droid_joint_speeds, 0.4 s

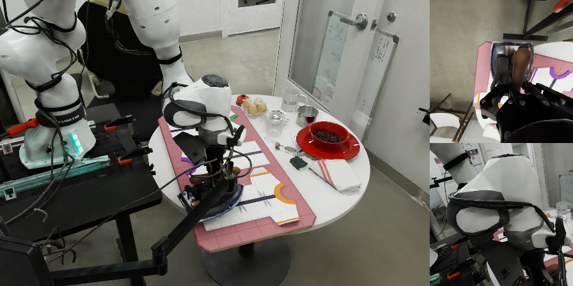R joints -55 31 10 -140 -26 169 -22, 353 -292 154, 0 1 -100, -3 100 1, 26. Camera -33 -1011 894, 38 71 -59, 88 -47 0

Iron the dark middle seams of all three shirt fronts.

[0.19, 0.20, -0.18, 0.08, 0.12, 0.16, 0.30, 1.00]
